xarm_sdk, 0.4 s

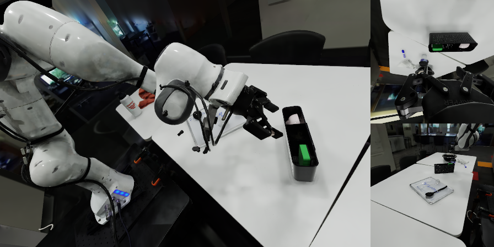R 499 -495 264, 31 -54 -78, 88 48 2, 88. Camera 217 -627 620, 29 72 -63, 65 -63 -42
arm.set_servo_cartesian([499.1, -494.7, 263.9, 178.5, 38.5, 117.5])
arm.set_gripper_position(850)

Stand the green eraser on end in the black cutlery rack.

arm.set_servo_cartesian([501.9, -498.3, 270.2, 180.0, 39.6, 119.6])
arm.set_gripper_position(847)
